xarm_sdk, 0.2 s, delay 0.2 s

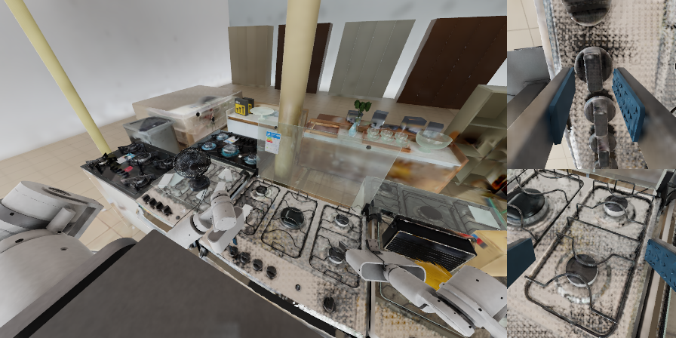R 515 -144 168, 70 32 -64, 41 -91 0, 94. L 342 293 64, 7 0 -100, 99 -11 6, 30. Base. Head 28 38. Camera 49 25 770, 70 38 -60, 48 -88 0
right.set_servo_cartesian([515.5, -144.1, 167.6, -179.7, -50.1, 23.9])
right.set_gripper_position(850)
left.set_servo_cartesian([342.4, 292.8, 63.6, 176.3, -0.4, 83.6])
left.set_gripper_position(272)
base.move(0.0, 0.0, 0.0)
head.move(27.9, 37.9)

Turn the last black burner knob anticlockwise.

right.set_servo_cartesian([515.5, -144.1, 167.6, -179.6, -50.1, 23.9])
left.set_servo_cartesian([342.0, 292.9, 68.2, 176.2, -1.0, 82.3])
left.set_gripper_position(270)
head.move(27.9, 37.8)
